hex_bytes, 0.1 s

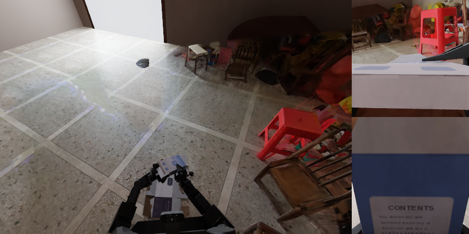R -11 1143 562, -48 -1 88, -28 95 -14, 62. L -95 1122 543, 85 -9 53, 53 11 -84, 99. Camera 1464, -1 71 70, 100 1 0

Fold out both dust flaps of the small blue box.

7FB8027FD8008008007C280080080080080080000F
